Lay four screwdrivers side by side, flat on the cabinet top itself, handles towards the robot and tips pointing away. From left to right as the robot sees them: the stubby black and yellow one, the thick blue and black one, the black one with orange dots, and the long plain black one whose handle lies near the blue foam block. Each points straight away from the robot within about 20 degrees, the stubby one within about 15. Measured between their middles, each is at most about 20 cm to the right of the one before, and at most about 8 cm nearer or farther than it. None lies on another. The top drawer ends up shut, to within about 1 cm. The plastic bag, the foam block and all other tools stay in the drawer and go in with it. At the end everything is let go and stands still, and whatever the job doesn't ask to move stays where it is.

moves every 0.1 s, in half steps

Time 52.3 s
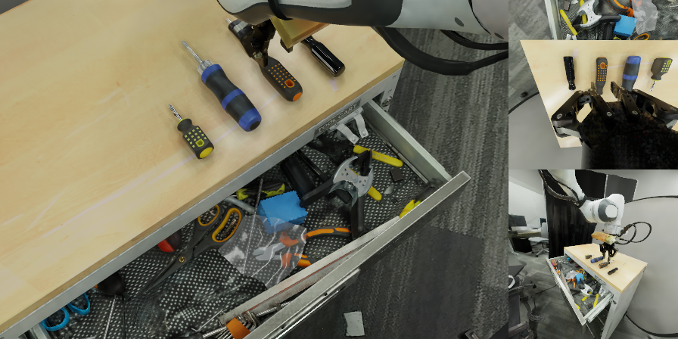C561 R512680396500600502420501440043e568573298

R610496308498500502460
R617514295500500504468
R619520291500502504479
R617518291502502506489
R615514294502502506500
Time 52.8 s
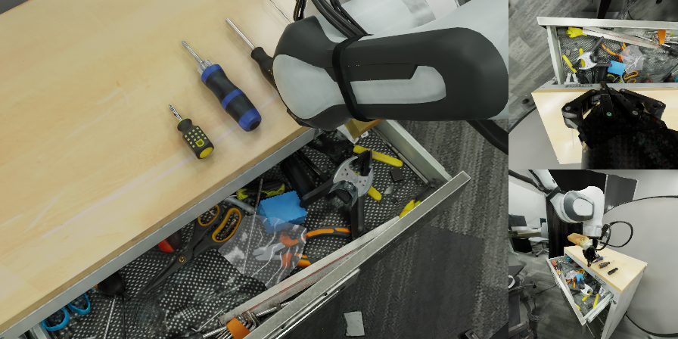C561 R529682367501600501421502438001e579557277

R613510298504502508500
R612518304504504508500
R610526310507504510500
R595562337507504510500
R579594366509504510500
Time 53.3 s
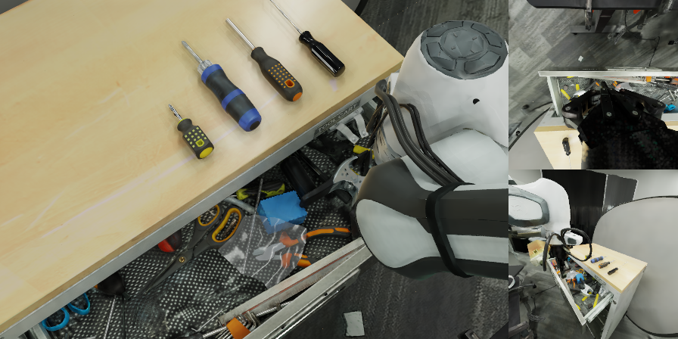C561 R548690334499600504422501438001e589550255

R553622409507504510500
R531640444504504508500
R514628471502504506500
R507618488
R506584496
